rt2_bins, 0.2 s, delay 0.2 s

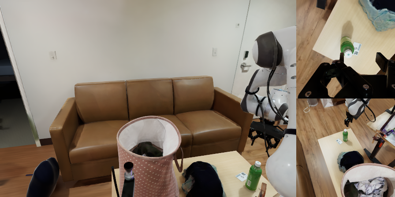R 418 315 350, -2 4 -100, -27 96 4, 68. Camera -488 -64 953, 43 82 -37, 89 -46 0

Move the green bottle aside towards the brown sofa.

0 135 128 115 126 129 118 59
